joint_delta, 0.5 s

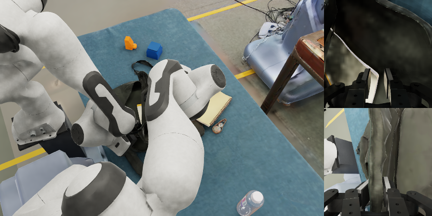R joints 112 -41 -90 -133 -3 121 -83, 392 2 217, -41 49 -77, 78 -26 -58, 13. L joints -56 13 8 -153 107 145 -115, 334 1 36, 68 11 -73, -72 -12 -69, 19. Camera 172 -516 1048, 25 48 -84, 89 -45 0

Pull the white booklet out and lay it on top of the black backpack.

R498501501499500498503487 L505504505507507507508500
